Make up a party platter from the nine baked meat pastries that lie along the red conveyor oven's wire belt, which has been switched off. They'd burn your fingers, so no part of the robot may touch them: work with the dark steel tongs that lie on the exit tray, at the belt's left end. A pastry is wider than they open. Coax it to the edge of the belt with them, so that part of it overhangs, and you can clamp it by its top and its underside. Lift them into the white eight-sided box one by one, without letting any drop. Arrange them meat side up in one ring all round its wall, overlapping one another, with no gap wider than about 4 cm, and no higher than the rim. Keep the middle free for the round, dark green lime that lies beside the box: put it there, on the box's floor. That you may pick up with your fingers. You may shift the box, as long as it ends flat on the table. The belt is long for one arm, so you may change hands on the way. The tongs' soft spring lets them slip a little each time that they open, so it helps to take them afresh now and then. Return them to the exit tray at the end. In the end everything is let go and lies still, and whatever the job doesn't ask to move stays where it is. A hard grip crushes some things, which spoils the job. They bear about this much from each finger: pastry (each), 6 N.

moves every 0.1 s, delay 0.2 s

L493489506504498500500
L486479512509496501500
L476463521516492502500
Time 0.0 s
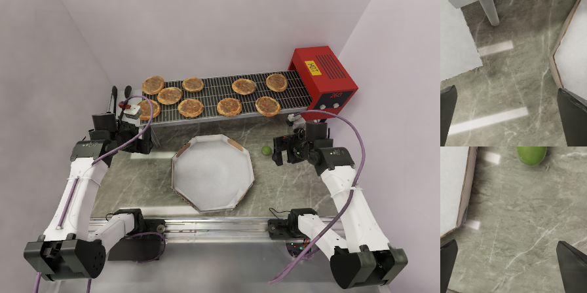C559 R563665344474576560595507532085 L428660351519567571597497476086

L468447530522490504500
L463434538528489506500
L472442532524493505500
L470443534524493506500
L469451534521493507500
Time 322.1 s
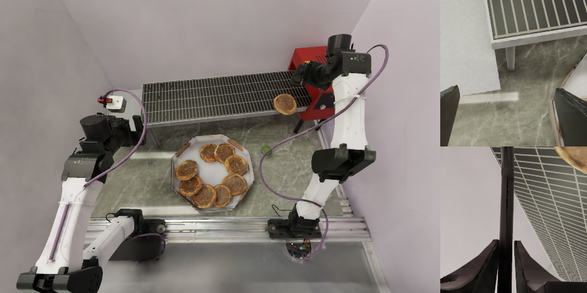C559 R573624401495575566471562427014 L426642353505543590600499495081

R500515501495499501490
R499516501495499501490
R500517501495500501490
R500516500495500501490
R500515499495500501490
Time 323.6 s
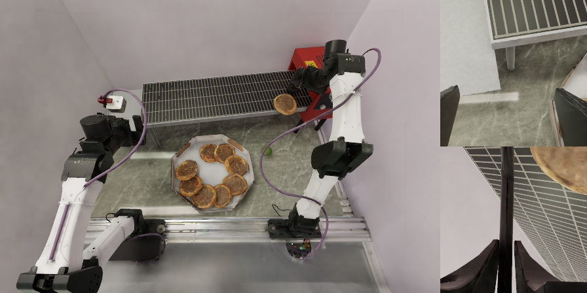C559 R574632404492579561469556423014 L426642353505543590600499495081

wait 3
R499506497498500500490
R498511493496500500490
R497515490494500500490
R496520487492499500490
R494519481491499500490
R492519477490499500490
R490519472489499500490
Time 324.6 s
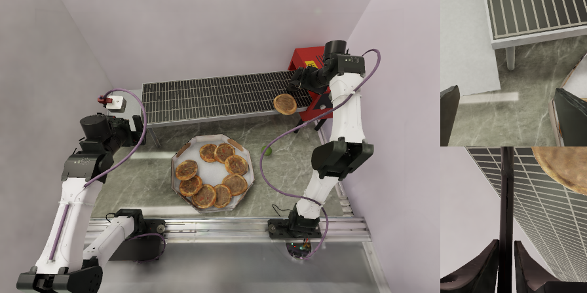C559 R574632404492578562469557424014 L426642353505543590600499495081

R490518468488500500490
R489516466488500500490
R488513465489500500490
R488512467490499500490
R489512469490499500490
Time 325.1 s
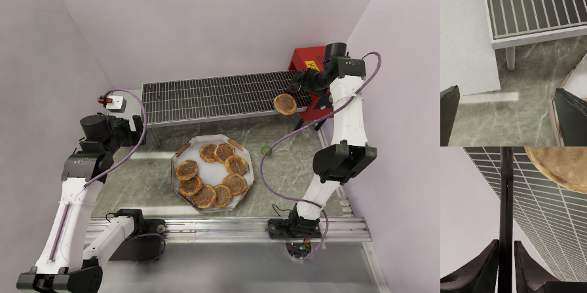C559 R573632400491579561468556424014 L426642353505543590600499495081

R490512473491499500490
R490512475491500500490
R491512477492500500490
R492512479492499499490
R492506481493499499490
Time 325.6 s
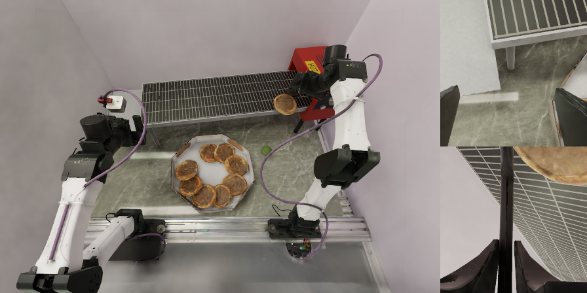C559 R572632397491579561468555423014 L426642353505543590600499495081

R492500483495499499490
R494492487499499498490
R496484492503499496490
R497472494508499494490
R497459495514499492490
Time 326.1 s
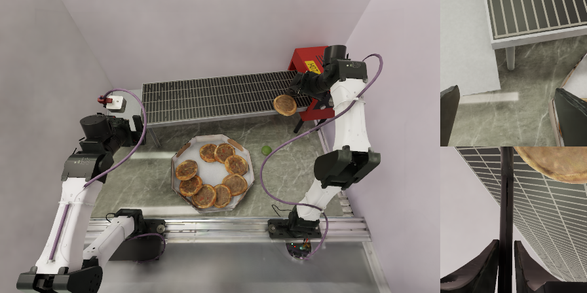C559 R572630396492579561468555423014 L426642353505543590600499495081

R495448484520497493490
R492438472525495494490
R491435458528491497490
R490437451530487500490
R488451453529484502490
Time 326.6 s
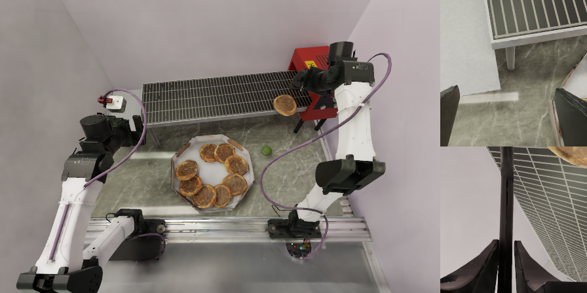C559 R571618390494569572471568433014 L426642353505543590600499495081

R489465458528482502490
R488477476521484500490
R485485478521482499490
R483489476523480498490
R483505468524478498490
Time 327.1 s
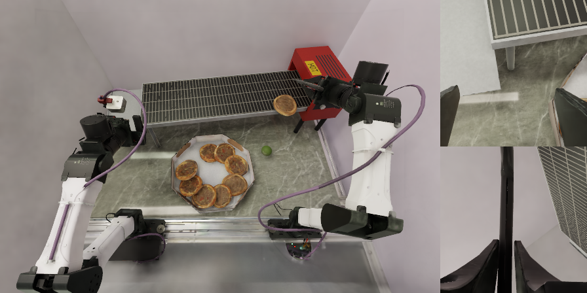C559 R569606374480547586475582449014 L426642353505543590600499495081

R482507462527477496490
R482498473524480495490
R483503478523480493506
R485510482522481492500
R487525479519481493500
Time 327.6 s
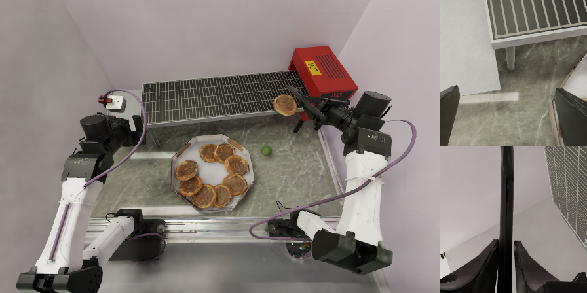C559 R566612364463531588481590461014 L426642353505543590600499495081

R488530476518482492508
R487527476519482490500
R487530476518482489500
R488521481516485490500
R489524482514487490514
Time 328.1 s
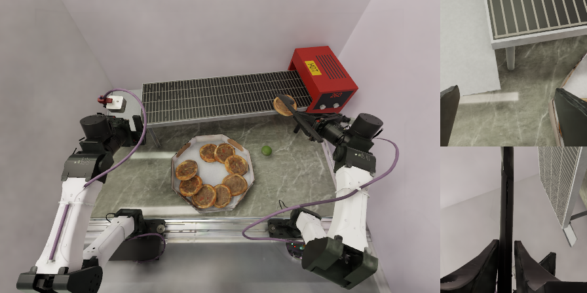C559 R565627357450521584490595470014 L426642353505543590600499495081

R489528482513488489506
R490535481512489489500
R492538486509491491506
R494536491508493493510
R495530494507495494508
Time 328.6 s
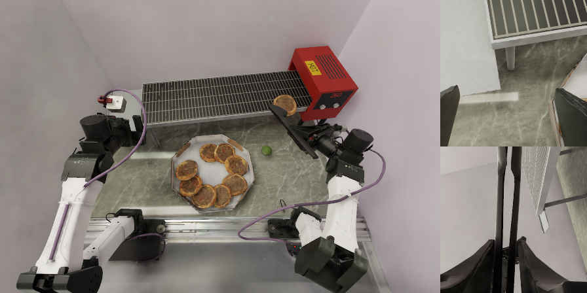C559 R563639352443518580499597477023 L426642353505543590600499495081

R498524497507497495508
R501519499507498495507
R502516499507498496505
R502515500506499496500
R500512499505498497500
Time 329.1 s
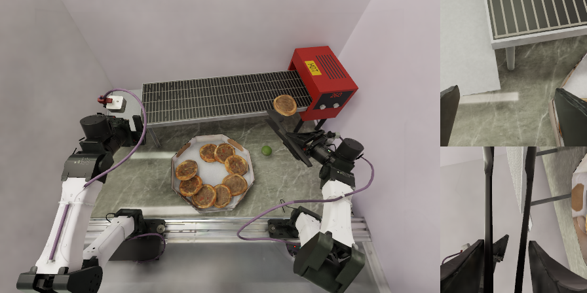C559 R563648351443518580501598479038 L426642353505543590600499495081

R500510499504499497500
R502509500504499497500
R503511500503500498500
R504512501502500498500
R502511500
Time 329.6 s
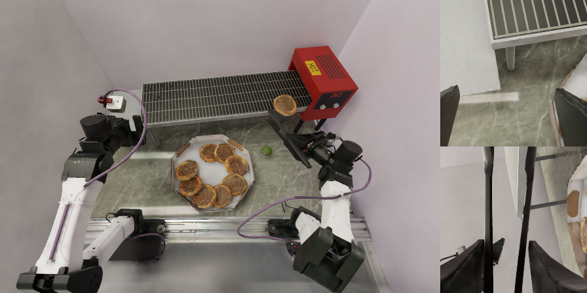C559 R565650352444517581502598482038 L426642353505543590600499495081

R501508499502499498500
R499507498503499498500
R498507497503499498500
R497507496503498498500
R497506496502498498500
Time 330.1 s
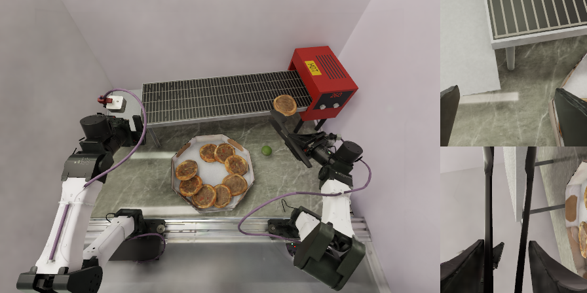C559 R566652353445516582502598482038 L426642353505543590600499495081

R497504497
R498501498
R498500498
R499500498
hold
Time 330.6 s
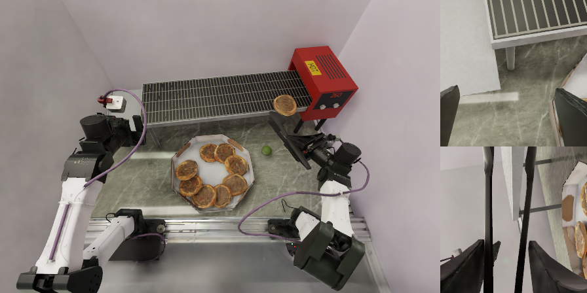C559 R566653353444516582503598483038 L426642353505543590600499495081

hold
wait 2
R501499505501502499500
R502497510503502498500
R502497513502502499500
R502500515
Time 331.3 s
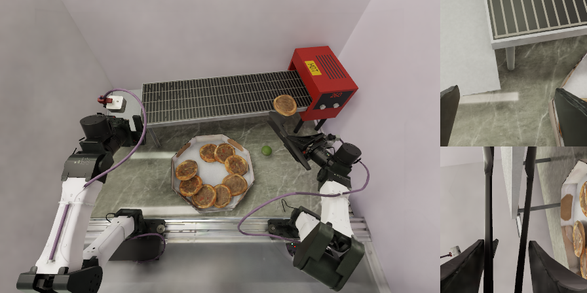C559 R566653352444515582505599485038 L426642353505543590600499495081

R501501514498502502500
R502500512497503502500
R505498510497504502500
R507497509498504502500
R510496509498505502500
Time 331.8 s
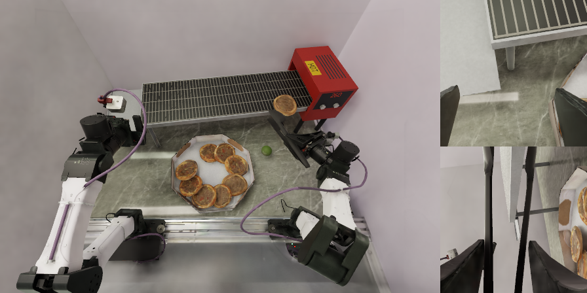C559 R566654355445515582506599485038 L426642353505543590600499495081

R513495509499506502500
R517494509500507501500
R520493510500508501500
R520493510500508501500
R518493509500507501500
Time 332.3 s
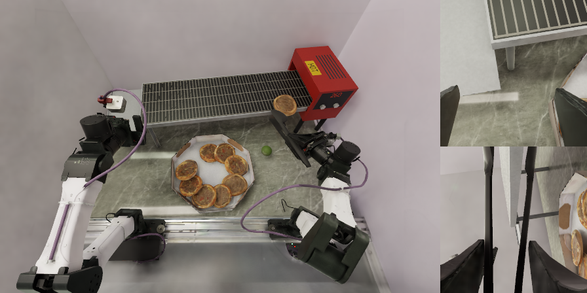C559 R569655356448516584504599484038 L426642353505543590600499495081

R515491508500506500500
R514491508500506500500
R514491508500506500500
R514491508500506500500
R514491509500506501500
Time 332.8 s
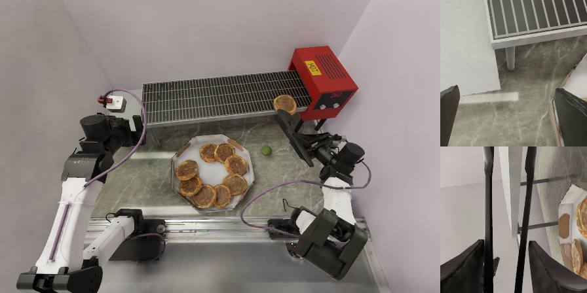C559 R573655357452516586503599483038 L426642353505543590600499495081

R514491509500505501500
R511491509500505501500
R510490508501504500500
R507488508501503500500
R507488507501503500500
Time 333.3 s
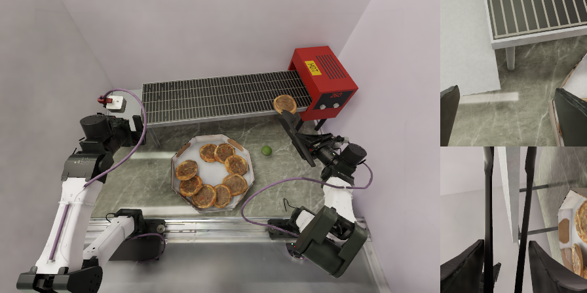C559 R575656357454517587502598482038 L426642353505543590600499495081

R507488507501503500500
R507489507501503500500
R506491506
R504496504
R502499502
hold
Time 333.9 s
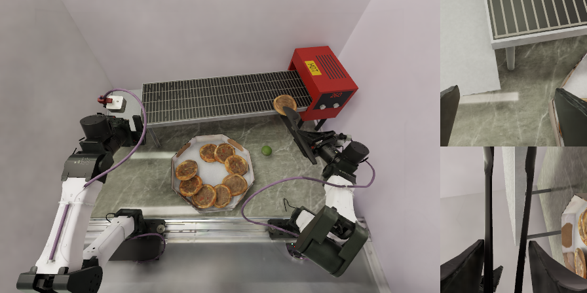C559 R577653359456516588502599483038 L426642353505543590600499495081

hold
hold
hold
R500499500500499500495
R500498500500500500495
R499497500500499500488
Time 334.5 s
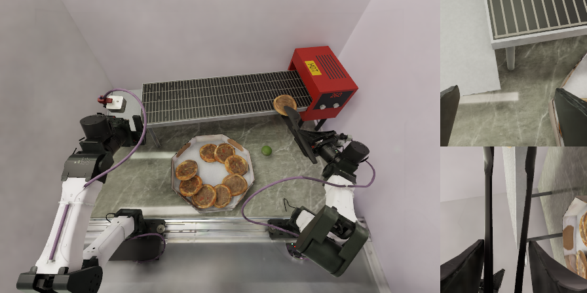C559 R577653359457516589501599483038 L426642353505543590600499495081

R499497499500499500491
R499497499500500500482
R498497499499499500487
R498498498499499501491
R498497498499500501495
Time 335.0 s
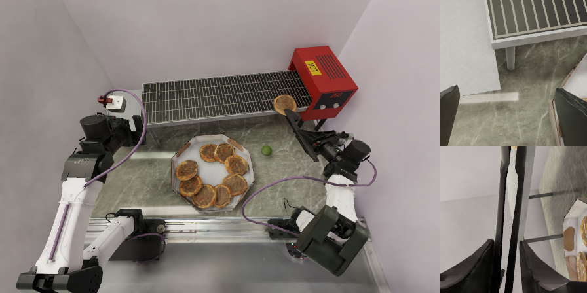C559 R578652360457515589502599484018 L426642353505543590600499495081

R498497498
R498496498
R498489498499499500506
R498483498
R497477497
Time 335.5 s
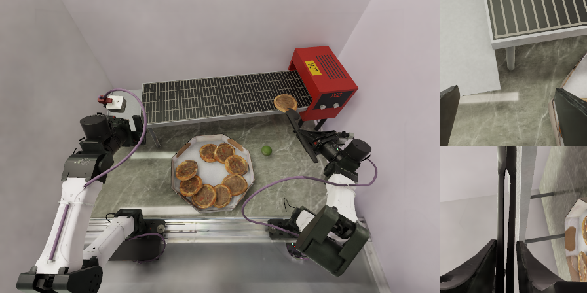C559 R578651360457516589501599483018 L426642353505543590600499495081

R497477496
R496486495
R496494495
R496501496
R496502496
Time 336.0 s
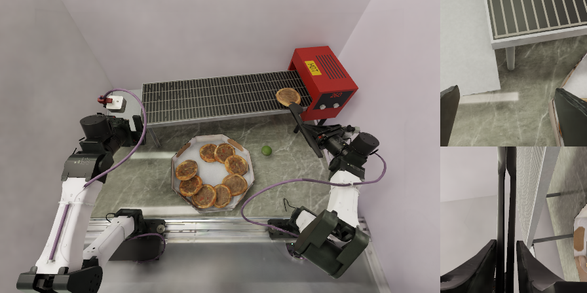C559 R578643360457515589502599484018 L426642353505543590600499495081

R497501496
R497500496
R497500497
R498500497
R498500498
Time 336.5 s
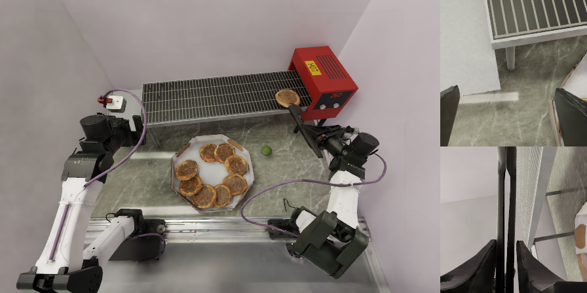C559 R578643360457516589500598482018 L426642353505543590600499495081

hold
hold
hold
R490498497502496499500
R480496494504493498500
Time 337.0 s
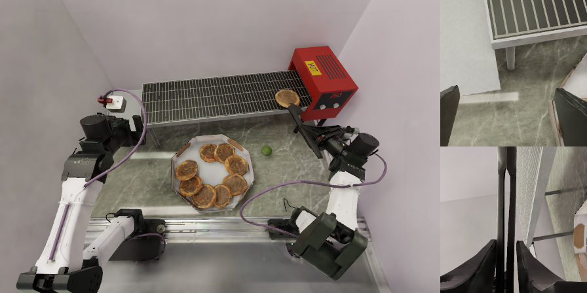C559 R577643359457516589502598483018 L426642353505543590600499495081

R467492490507489496500
R457491488509485495500
R452494486509483495500
R453498486509483496500
R455501485508484496500
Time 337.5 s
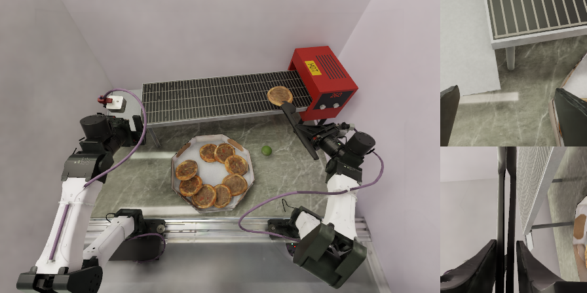C559 R567638356447512584508599492018 L426642353505543590600499495081

R457501484508484497500
R458502483508484497500
R458504482507485498500
R459508481506484498500
R460510480505485499500
